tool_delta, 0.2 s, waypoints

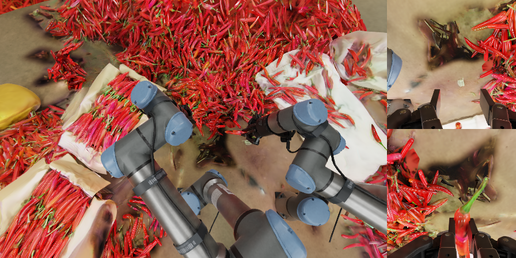R 224 714 214, -35 93 8, -20 0 -98, 16. L -7 670 222, 42 91 -1, 4 0 100, 49. Camera 1024, -1 95 31, 100 1 0

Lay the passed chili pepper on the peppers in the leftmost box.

R411505522500500500499 L440515557499499496499
